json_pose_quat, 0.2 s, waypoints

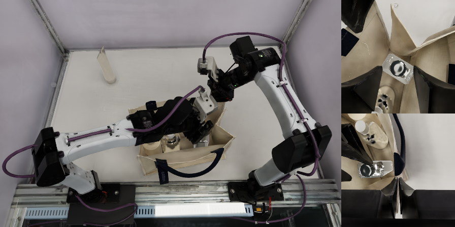R 263 -133 248, 4 70 -71, 98 -18 -11, 4. L 176 -101 222, 37 -77 -51, -90 -43 0, 55. Camera -186 -8 946, 49 2 -87, -1 -100 -3
{"right": {"position": [0.263, -0.133, 0.248], "rotation": [0.281, -0.724, -0.576, -0.255], "gripper": 0.004}, "left": {"position": [0.176, -0.101, 0.222], "rotation": [0.262, 0.735, -0.464, 0.420], "gripper": 0.055}}

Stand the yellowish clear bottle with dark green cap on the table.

{"right": {"position": [0.263, -0.133, 0.247], "rotation": [0.282, -0.722, -0.578, -0.255], "gripper": 0.000}, "left": {"position": [0.176, -0.106, 0.202], "rotation": [0.263, 0.735, -0.464, 0.419]}}
